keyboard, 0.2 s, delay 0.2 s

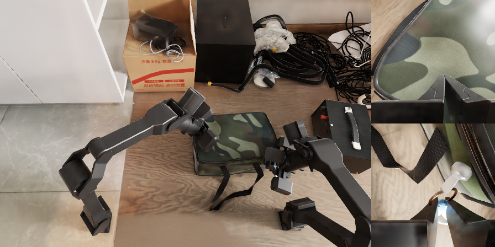R 313 770 287, -20 97 14, 30 -8 95, 6. L 73 700 406, 57 78 26, 56 -13 -82, 0. Camera 881, 0 85 53, 100 0 0

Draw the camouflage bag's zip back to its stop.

R> a21 f1 s4 e6 x6 L> s1
